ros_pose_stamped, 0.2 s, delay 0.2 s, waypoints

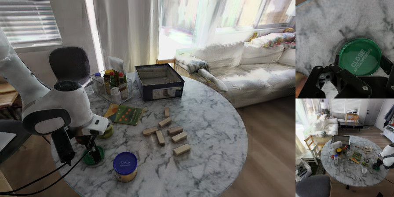R 405 -116 6, 0 0 -100, 27 96 0, 83. Camera 237 -517 565, 66 47 -58, 58 -81 0
pose: {position: {x: 0.4048, y: -0.1156, z: 0.0059}, orientation: {x: 0.137, y: 0.991, z: 0.001, w: 0.001}}
gripper: {position: 0.0828}

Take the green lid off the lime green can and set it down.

pose: {position: {x: 0.4038, y: -0.1155, z: 0.0074}, orientation: {x: 0.138, y: 0.990, z: 0.003, w: 0.000}}
gripper: {position: 0.0884}
